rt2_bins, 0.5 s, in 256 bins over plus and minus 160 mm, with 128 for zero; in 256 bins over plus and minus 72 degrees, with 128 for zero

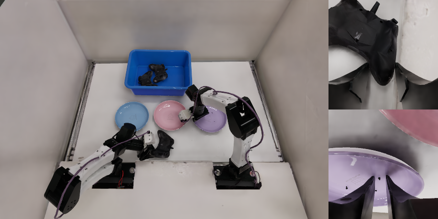R 324 -158 19, 2 -4 -100, 88 47 0, 17. L 91 115 37, 1 -88 -48, -97 -13 21, 46. Camera -175 39 967, 49 2 -87, 3 -100 -1

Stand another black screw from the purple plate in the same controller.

0 128 128 128 127 128 128 240 128 128 128 128 128 128 139
